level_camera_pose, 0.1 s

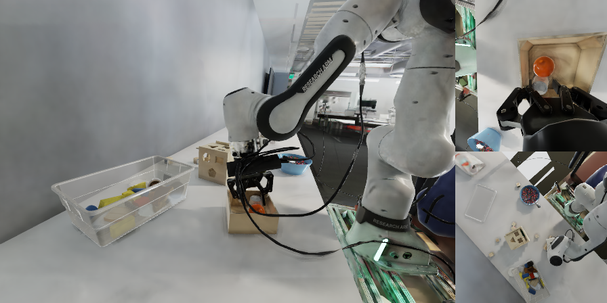R 103 326 531, 24 97 0, -97 24 -5, 57. Camera 358, 2 29 96, 100 -6 0
R526582383524597500403524495057

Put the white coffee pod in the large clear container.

R526581383524597500403524495058
